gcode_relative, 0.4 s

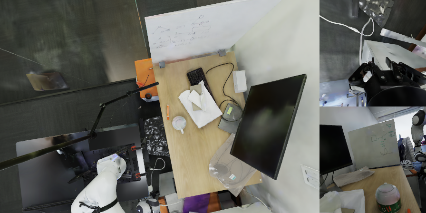R 219 -430 -207, 32 -17 -93, 93 27 27, 48. Camera 401 348 1142, 0 4 -100, 99 -17 -1

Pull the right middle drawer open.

G91 G1 X8.3 Y0.3 Z-19.1 A-0.4 B-0.3 C0.4 S47.8
